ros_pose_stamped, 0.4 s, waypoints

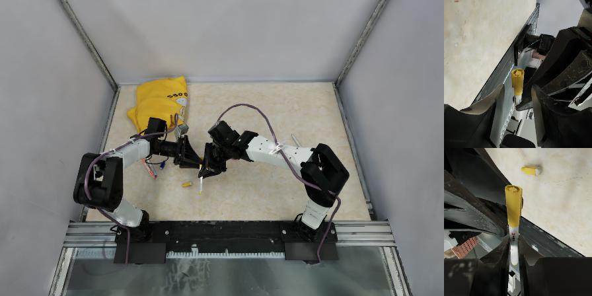R 184 78 140, -1 66 -75, 1 -75 -66, 9. L 231 94 138, -2 -93 -36, 2 -36 93, 31. Camera -164 -20 961, 48 3 -87, 0 -100 -3
right_pose: {position: {x: 0.1843, y: 0.0784, z: 0.1398}, orientation: {x: -0.935, y: -0.004, z: 0.001, w: 0.353}}
right_gripper: {position: 0.0090}
left_pose: {position: {x: 0.2308, y: 0.0944, z: 0.1382}, orientation: {x: 0.824, y: 0.002, z: -0.013, w: 0.566}}
left_gripper: {position: 0.0312}

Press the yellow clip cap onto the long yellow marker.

right_pose: {position: {x: 0.2008, y: 0.0806, z: 0.1719}, orientation: {x: -0.930, y: -0.037, z: -0.093, w: 0.353}}
right_gripper: {position: 0.0000}
left_pose: {position: {x: 0.2401, y: 0.1429, z: 0.1496}, orientation: {x: 0.847, y: -0.005, z: -0.009, w: 0.532}}
left_gripper: {position: 0.0317}
